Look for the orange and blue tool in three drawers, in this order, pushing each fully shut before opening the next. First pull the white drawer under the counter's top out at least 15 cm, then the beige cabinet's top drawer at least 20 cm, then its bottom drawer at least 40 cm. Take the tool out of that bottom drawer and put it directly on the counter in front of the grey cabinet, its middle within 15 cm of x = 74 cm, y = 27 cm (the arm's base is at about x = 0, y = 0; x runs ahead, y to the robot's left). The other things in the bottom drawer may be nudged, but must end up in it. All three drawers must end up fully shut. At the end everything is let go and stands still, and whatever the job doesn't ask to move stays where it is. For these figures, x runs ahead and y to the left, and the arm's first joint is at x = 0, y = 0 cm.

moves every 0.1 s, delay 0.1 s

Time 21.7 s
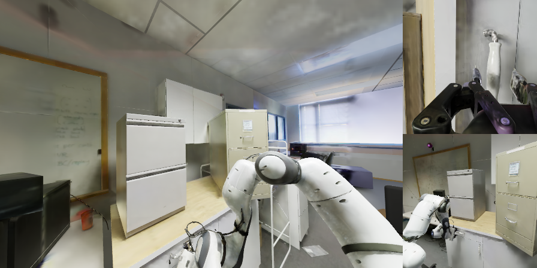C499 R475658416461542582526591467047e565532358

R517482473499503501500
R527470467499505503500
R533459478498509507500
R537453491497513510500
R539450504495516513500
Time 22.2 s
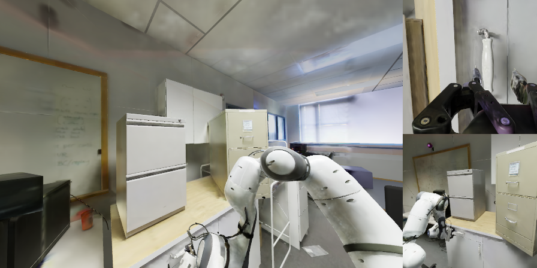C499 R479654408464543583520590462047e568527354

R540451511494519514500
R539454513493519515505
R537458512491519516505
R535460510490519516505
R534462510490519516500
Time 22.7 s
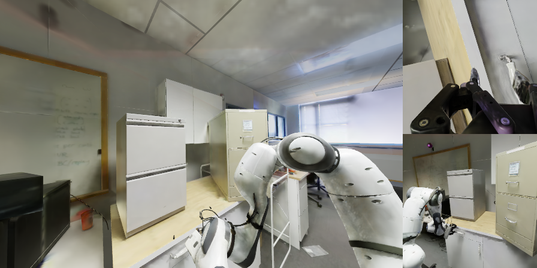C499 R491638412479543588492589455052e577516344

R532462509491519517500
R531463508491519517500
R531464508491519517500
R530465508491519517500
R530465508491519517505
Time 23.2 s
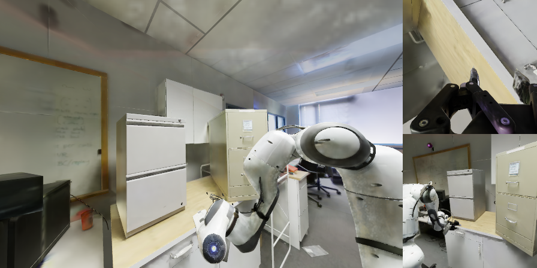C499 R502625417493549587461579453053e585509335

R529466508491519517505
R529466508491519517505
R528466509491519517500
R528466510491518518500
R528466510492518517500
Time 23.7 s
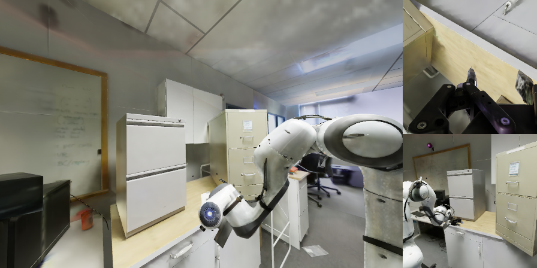C499 R511613420506558582433563460059e592505325

R528465511492518517500
R528465511492517516500
R527464512492516516500
R527462514493516517500
R528459515493516517506
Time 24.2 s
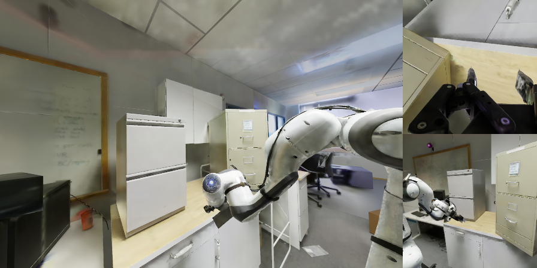C499 R522602424514567572412542478059e598504316

R528457517494515518506
R528454518495515518506
R529453519496515519500
R531452520497515519500
R532450521498514519500
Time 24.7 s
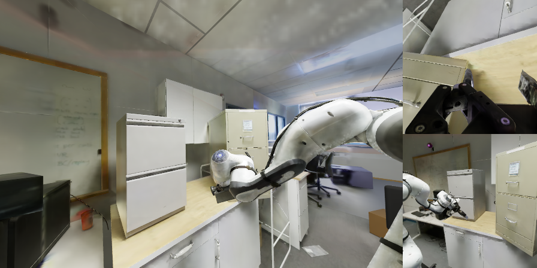C499 R533588429514576563402518500067e605503308

R534448522499514520500
R536447522500514520500
R537445522501514520506
R538444523502514520506
R539443523503514520506
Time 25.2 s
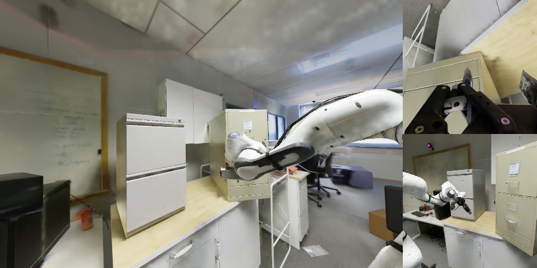C499 R546570435507580559403491523071e611504301

R540443524504513521500
R540442524505513521500
R540441524506513521500
R540440525507513521500
R540440526508514522500
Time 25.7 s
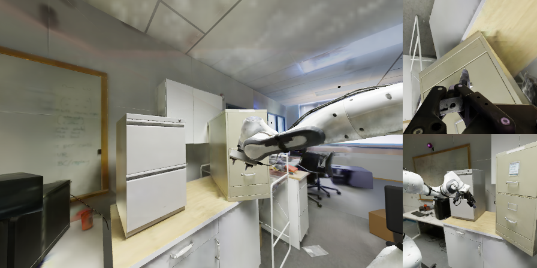C499 R561550442497578562416465540075e616505295

R540440527509514522505
R541441527510515522505
R541441527510515522506
R541440527511515522500
R541440527511515522500
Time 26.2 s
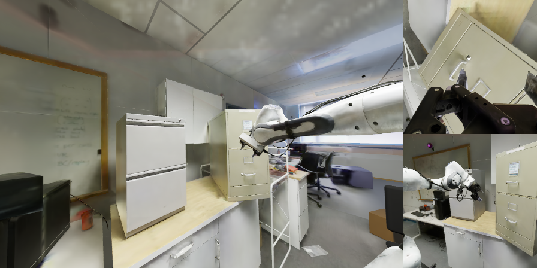C499 R576530450488570571438439550081e619506293

R541440527512515521500
R542439527512515521500
R543438528512515521500
R544438529512515521505
R545438531512515521505
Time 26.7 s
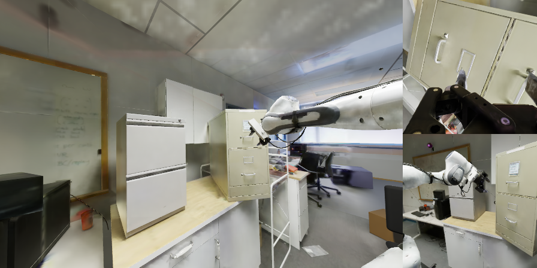C499 R591510457485556581467420550082e619506293

R539449538510513518505
R531461542509511514500
R521474538506508509500
R513486538505506505500
R508492537504505503500
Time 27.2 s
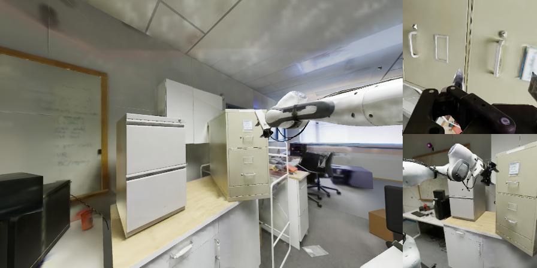C499 R602496466485546588490411545088e619505298

R507494534504504502500
R507494530504503501500
R507493526503502501500
R507493522503502500500
R506492520503502500500
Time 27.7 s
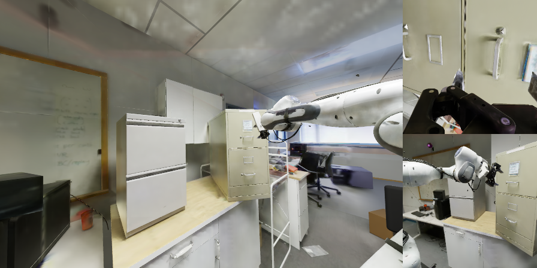C499 R602498474487545588494411545088e617504305

R506492519504501500500
R506493519504501500500
R505493519504501500500
R505493517503501499500
R504491514503500499500
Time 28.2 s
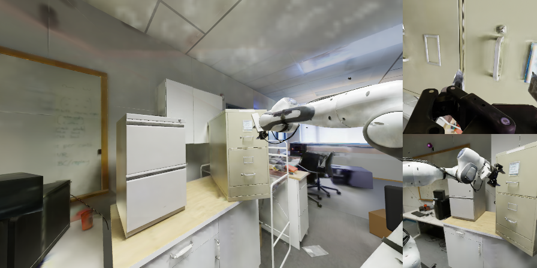C499 R602500477487545588495411545088e616503308

R505490511504500499500
R505490509504500499500
R506490508504500498500
R506490508503500498500
R505492508503500498500
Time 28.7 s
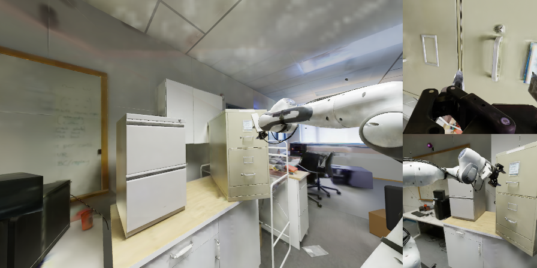C499 R603499479487544589496410544088e616503310

R503494506
R501497504
hold
hold
hold
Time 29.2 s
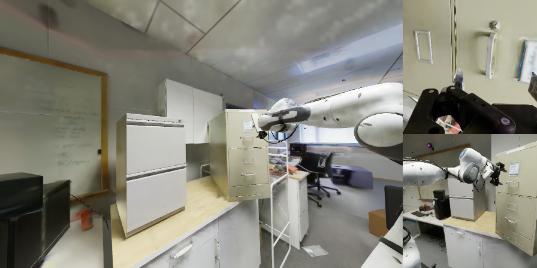C499 R604497481488542590494409542088e615503311

hold
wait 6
R498503505500500500476
R497506511500500500476
R495510521500500500460
R493513531500500500470
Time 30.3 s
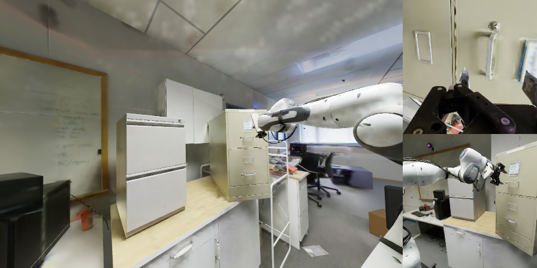C499 R603498482487542590494409542071e615503313

R493515538500500500475
R493515543500501500484
R494513541500501499494
R495511538
R497507531
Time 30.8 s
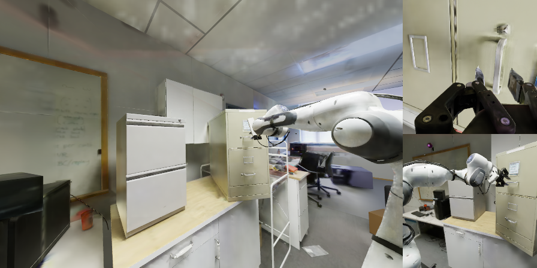C499 R601504493487543589495410543040e612503322

R498504526
R499501518501500500460
R500499512501500500460
R500498507501500500463
R500497505501500500473
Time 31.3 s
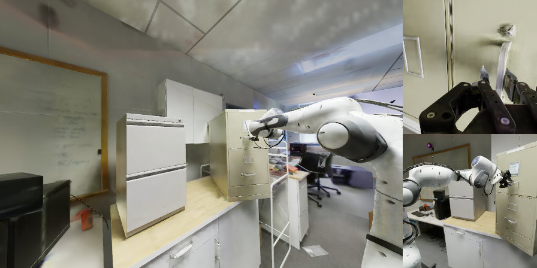C499 R600507499487543589494410543023e610504329

R500499503500500500482
R501502503500500500488
R501502503500500500488
R501502503500501500488
R501502503
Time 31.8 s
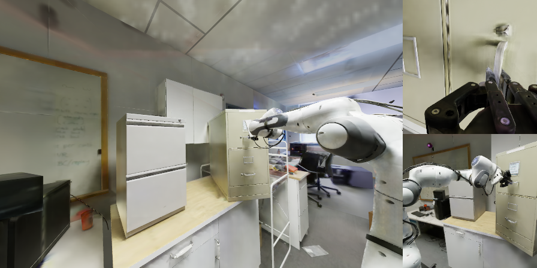C499 R600506500487542590494409542013e610504329

R501502503
R501502503
R501502503
R502502495
R503502488
R505502473
R507502458
R508502451
R510502439
R511502431
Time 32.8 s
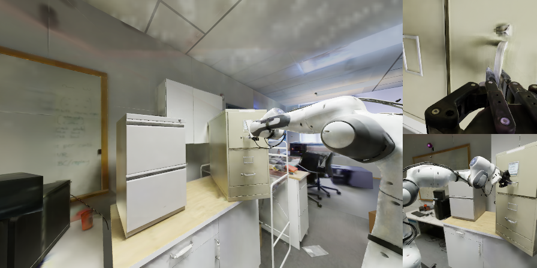C499 R600506496488541590494409541013e611504325

R512502425
R511502433
R511502432
R512502431
R512502428
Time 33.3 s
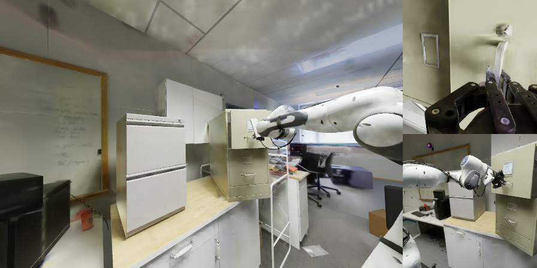C499 R602506481487541590494409541013e616503310

R511502436
R511502434
R512502431
R512502427
R511502435
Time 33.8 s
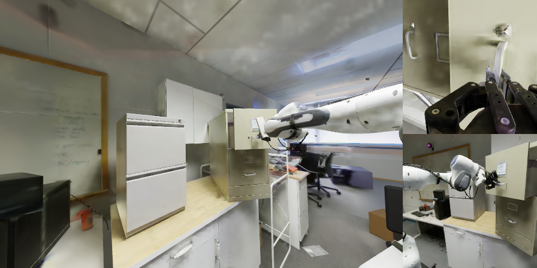C499 R604506466486541590494409540013e619505296

R512502433
R512502431
R512502431498502499490
R512502432498503499490
R512502433499503499490
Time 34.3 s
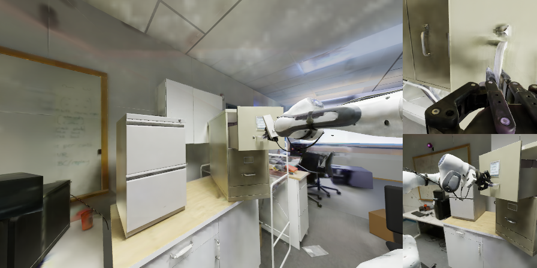C499 R607506451485541590494409541013e621510282

R510502444499503499490
R508501455499503499490
R506501473499503499490
R503501489499503499490
R500501508499504498490
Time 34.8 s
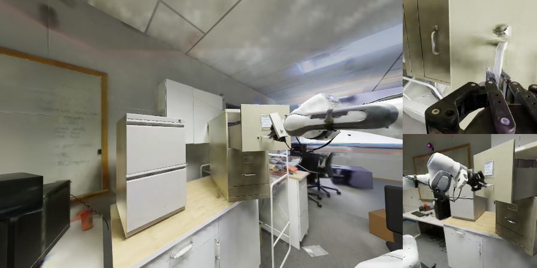C499 R608506440484541590494409541013e622515272

R498501523499504498490
R497501531499504498490
R495501545499504498490
R493501557500503499490
R492501565500503499490
R493501558500503499490
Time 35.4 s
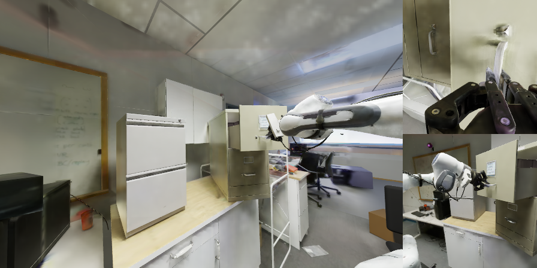C499 R607506447485542589494409542013e621512277

R492501559
R492501560
R492501562
R493501553
R493501556
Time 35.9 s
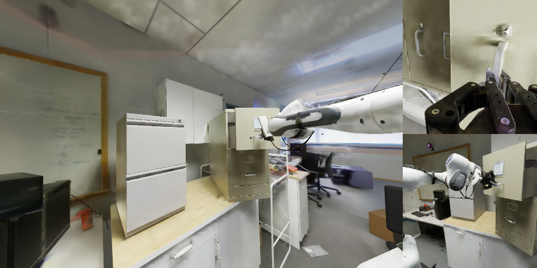C499 R605506463486543589493410542013e618506293

R493501558
R492501561
R493501551
R493501554
R493501556
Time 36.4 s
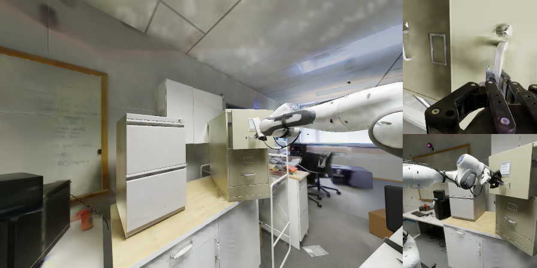C499 R603506478487543589494410543013e616503307

R494501548
R494501546
R494502544
R495502540
R496502537
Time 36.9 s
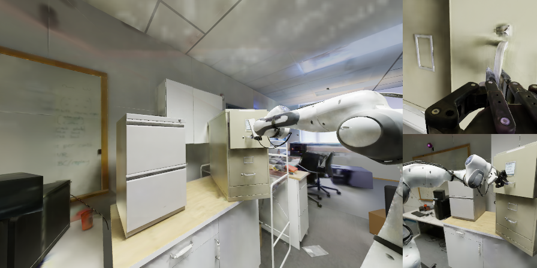C499 R601506490487543589494410543013e613503319

R496502532
R497502528
R497502524
R498502522
R498502520
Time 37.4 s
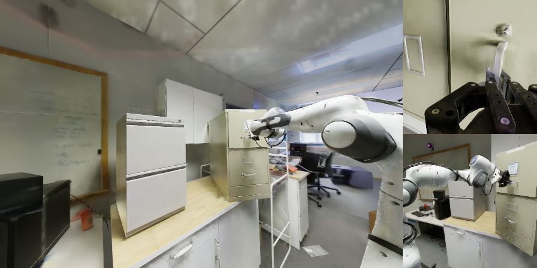C499 R600506497487542590494409542013e611504326

R498502519
R498502518
R498502517
R499502516
R499502516
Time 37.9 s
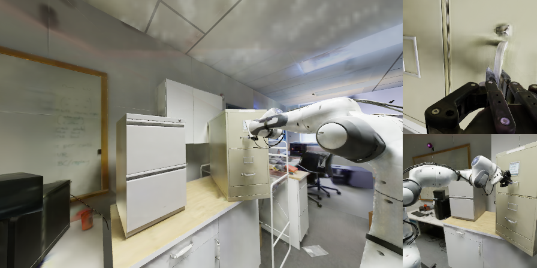C499 R600506500487542590494409542013e610504329

R499502511
R500502507
R500502507500501500530
R500502507500501500530
R500502507500501500530
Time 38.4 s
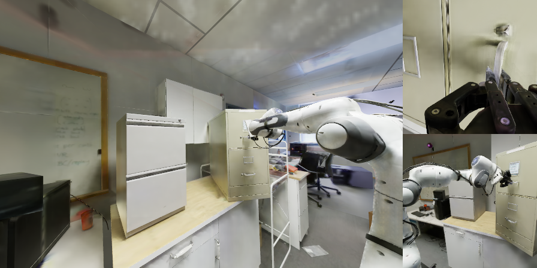C499 R600506500487542590494409542014e610504329

R500501505500501500527
R500499503500501500518
R500498501500501501509
R500496501
R500497501
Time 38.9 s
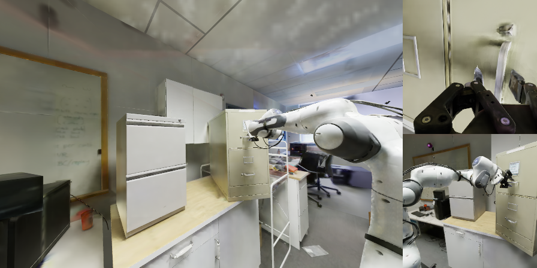C499 R600507501488543589494410542043e609505331

R500497501
R500497501
R500497501
R500498501
hold
R501496492
R502492484
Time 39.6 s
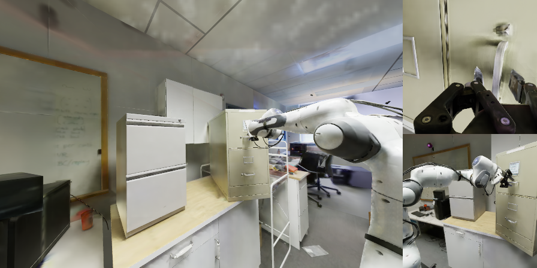C499 R600506501488542590495409542043e610505330

R505489470
R506488456
R505494458
R504512457495499499500
R503529459493498499500
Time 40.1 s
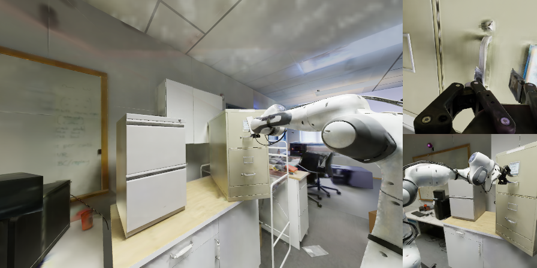C499 R602499495489540591496408539043e611504325

R502546464491498498500
R501556468490499498500
R501559471490499497500
R501559473491499498500
R501558473492499498500
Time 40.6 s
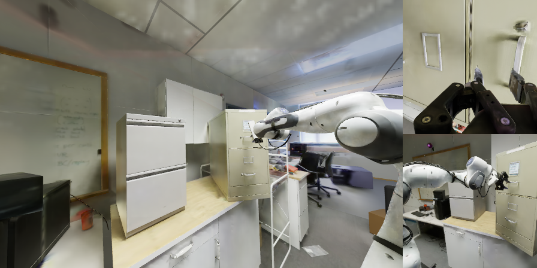C499 R602512489488547587495412547043e613503319

R501557474492499498500
R501556474493499498504
R501556474493499498500
R501555474493499497500
R501555474493499497500
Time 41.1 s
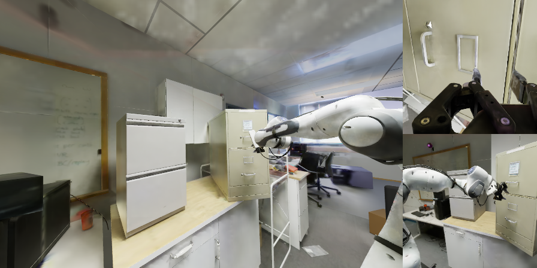C499 R603531486489555583494417555047e614503318

R501555474493499497500
R501555474493499497500
R501555476494499498500
R500555479494498498500
R500551482495498498500
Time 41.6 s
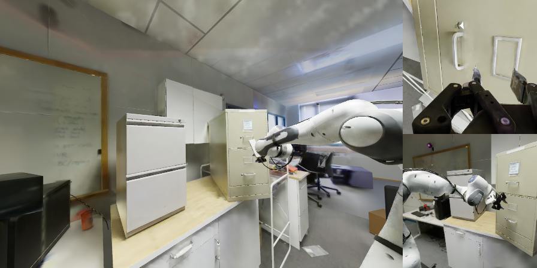C499 R603550482490562577494422562047e613503318

R500548490495498498500
R499544497496498498500
R499534498498498498500
R497529502499498498500
R497526503499497499500
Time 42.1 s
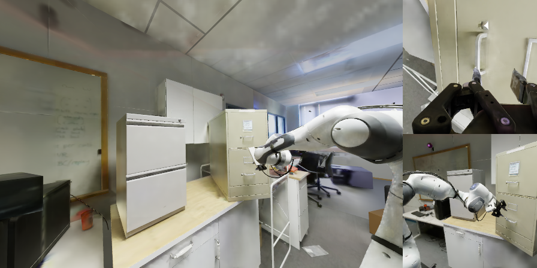C499 R603564482491566574493425566047e612503322

R497523503499497499500
R497519503499497499500
R498515504
R498512503
R498511503
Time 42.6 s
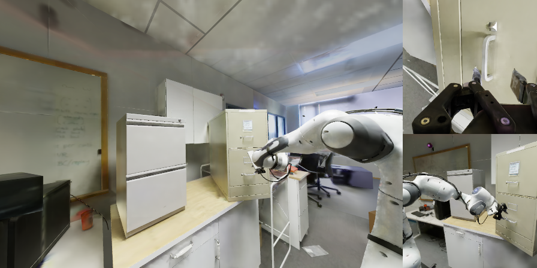C499 R603570486491567574493426566047e611504327

R498511503
R498511502
R498511502
R498509500
R499507498
